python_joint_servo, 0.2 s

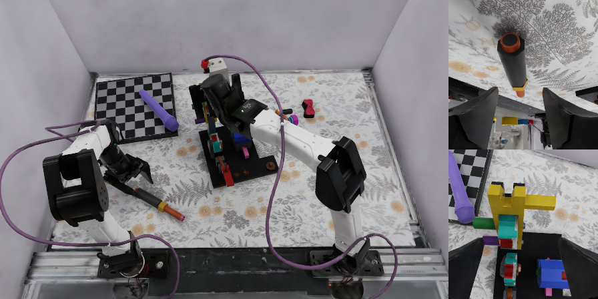R joints 47 115 103 -19 27 14, 434 64 228, 85 25 -46, 30 -95 3, 91. L joints 11 97 61 -65 9 -45, 225 297 63, -15 -20 -97, 84 -55 -1, 57. Camera -181 24 963, 51 2 -86, 0 -100 -2
right.servo_j([0.824, 2.010, 1.806, -0.335, 0.471, 0.238])
right.gripper.move(0.091)
left.servo_j([0.200, 1.702, 1.071, -1.132, 0.164, -0.780])
left.gripper.move(0.057)

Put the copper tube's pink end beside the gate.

right.servo_j([0.829, 2.007, 1.832, -0.276, 0.530, 0.255])
right.gripper.move(0.092)
